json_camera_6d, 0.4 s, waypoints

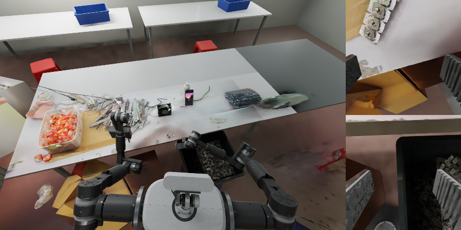R 84 238 1311, -9 17 98, 98 -16 12, 58. L -367 188 1224, -1 64 77, 100 5 -3, 80. Camera 1163, 2 -63 -78
{"right": {"position": [0.084, 0.238, 1.311], "rotation": [-0.177, -0.973, 0.149, 0.980, -0.161, 0.115], "gripper": 0.058}, "left": {"position": [-0.367, 0.188, 1.224], "rotation": [0.057, -0.764, 0.643, 0.998, 0.049, -0.031], "gripper": 0.080}}

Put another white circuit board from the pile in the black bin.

{"right": {"position": [-0.019, 0.131, 1.287], "rotation": [0.011, -0.998, 0.062, 1.000, 0.012, 0.011], "gripper": 0.058}, "left": {"position": [-0.367, 0.188, 1.224], "rotation": [0.057, -0.764, 0.643, 0.998, 0.049, -0.031], "gripper": 0.080}}
